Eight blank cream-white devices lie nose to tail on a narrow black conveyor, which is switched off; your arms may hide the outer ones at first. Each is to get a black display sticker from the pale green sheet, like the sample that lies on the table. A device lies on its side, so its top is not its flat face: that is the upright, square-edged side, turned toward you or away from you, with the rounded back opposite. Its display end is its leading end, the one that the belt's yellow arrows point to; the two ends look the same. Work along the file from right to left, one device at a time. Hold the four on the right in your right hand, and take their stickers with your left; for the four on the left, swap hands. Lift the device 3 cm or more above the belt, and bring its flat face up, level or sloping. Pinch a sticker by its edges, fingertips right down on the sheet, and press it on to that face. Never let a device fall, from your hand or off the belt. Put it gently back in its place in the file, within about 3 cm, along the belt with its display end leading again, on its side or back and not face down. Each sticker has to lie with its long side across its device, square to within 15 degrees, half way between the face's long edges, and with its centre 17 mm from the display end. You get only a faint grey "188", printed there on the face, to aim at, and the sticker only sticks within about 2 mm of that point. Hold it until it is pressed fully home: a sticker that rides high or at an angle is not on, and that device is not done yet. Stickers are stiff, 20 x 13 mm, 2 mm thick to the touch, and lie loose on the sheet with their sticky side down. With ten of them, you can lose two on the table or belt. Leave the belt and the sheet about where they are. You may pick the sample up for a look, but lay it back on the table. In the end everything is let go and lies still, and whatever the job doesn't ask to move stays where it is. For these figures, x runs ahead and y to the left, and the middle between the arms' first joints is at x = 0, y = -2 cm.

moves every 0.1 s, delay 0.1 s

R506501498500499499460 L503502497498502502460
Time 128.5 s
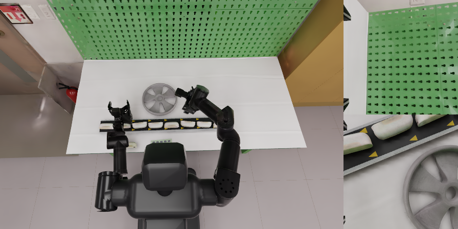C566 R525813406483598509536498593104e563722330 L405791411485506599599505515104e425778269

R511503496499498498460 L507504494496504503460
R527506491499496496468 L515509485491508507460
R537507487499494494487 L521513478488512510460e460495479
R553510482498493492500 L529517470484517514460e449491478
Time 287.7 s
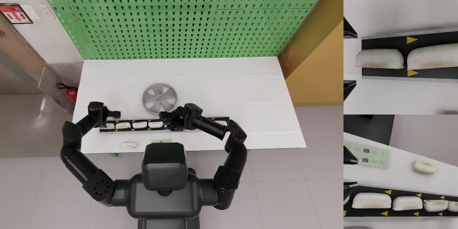C566 R486807366451587490480500598024e577738319 L371825379479598500501500400063e380719309

done
